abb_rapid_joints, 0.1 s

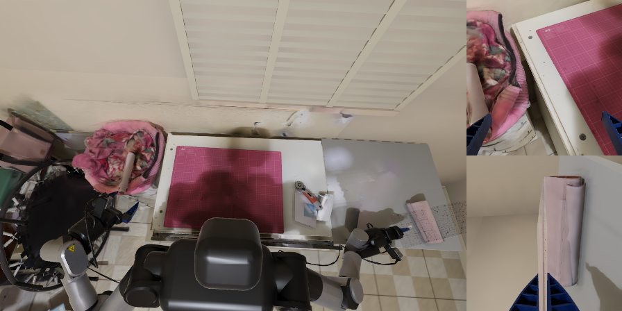R joints 10 -50 -10 -62 -132 -41 -59, 205 -856 70, 25 -96 -15, -3 15 -99, 4. L joints 34 38 71 -130 -75 -82 -55, 244 416 229, 75 -31 -59, -38 -93 1, 102. Camera 54 -29 1178, 40 1 -92, 5 -100 1
T_ROB_R: MoveAbsJ [10.3,-50.1,-10.0,-62.1,-132.2,-41.2,-58.9], vmax, fine, tool0;
T_ROB_R: g_MoveTo 3.7;
T_ROB_L: MoveAbsJ [34.3,38.3,71.1,-129.7,-75.0,-81.5,-55.1], vmax, fine, tool0;
T_ROB_L: g_MoveTo 102.1;

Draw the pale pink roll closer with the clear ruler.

T_ROB_R: MoveAbsJ [13.9,-48.7,-10.3,-68.6,-134.1,-44.1,-61.3], vmax, fine, tool0;
T_ROB_R: g_MoveTo 0.0;
T_ROB_L: g_MoveTo 102.2;
